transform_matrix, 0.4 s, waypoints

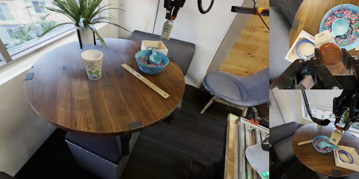R 610 -156 253, 2 -2 -100, 29 96 -1, 43. Camera 414 514 400, 33 -67 -67, -85 -52 10
matrix: -0.958 0.286 0.018 0.610 0.286 0.958 -0.016 -0.156 -0.022 -0.010 -1.000 0.253; gripper: 0.043

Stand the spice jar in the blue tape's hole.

matrix: -0.964 0.266 0.006 0.650 0.266 0.964 -0.004 -0.200 -0.007 -0.002 -1.000 0.257; gripper: 0.004
